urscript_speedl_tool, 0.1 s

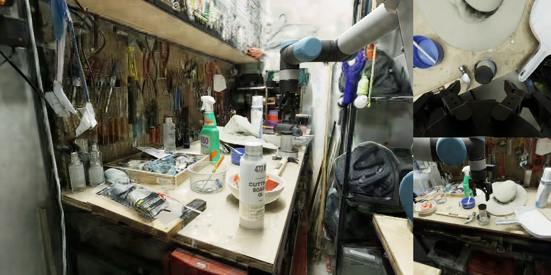R 334 92 898, 0 100 0, 79 0 61, 85. Camera 257, 0 18 98, 100 2 0

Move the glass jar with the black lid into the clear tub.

speedl(in_tool([0.004, 0.016, 0.113, 0.00, 0.00, 0.00]), a=5)
rq_move(0)
